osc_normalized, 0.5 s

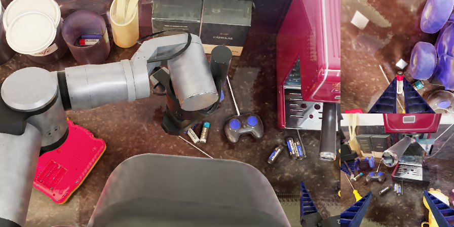R 238 -314 124, 92 27 -28, 28 -96 -1, 103. L 361 -34 18, 0 0 -100, 66 -76 0, 13. Camera 61 -13 931, 34 2 -94, 7 -100 0

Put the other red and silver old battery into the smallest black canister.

[0.000, 0.000, 0.000, 0.000, 0.000, 0.000, -1.00, 0.007, 0.004, 0.233, 0.002, -0.004, 0.006, 1.00]
